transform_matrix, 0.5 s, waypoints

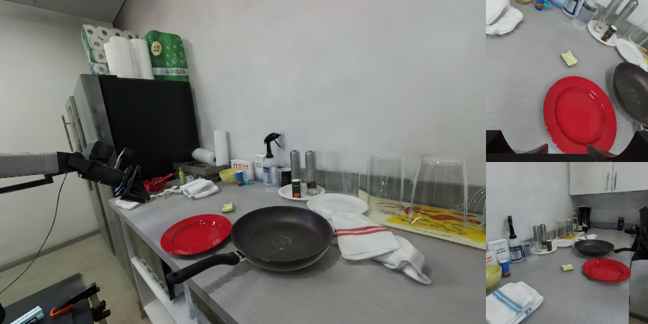R 399 81 172, 81 -14 -57, 12 -91 39, 51. Camera 216 -648 406, 66 72 -21, 71 -69 -11
matrix: 0.571 0.120 0.812 0.399 0.385 -0.913 -0.135 0.081 0.725 0.390 -0.567 0.172; gripper: 0.051

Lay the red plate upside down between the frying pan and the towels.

matrix: 0.500 0.146 0.854 0.438 0.644 -0.721 -0.254 0.122 0.579 0.677 -0.454 0.105; gripper: 0.038
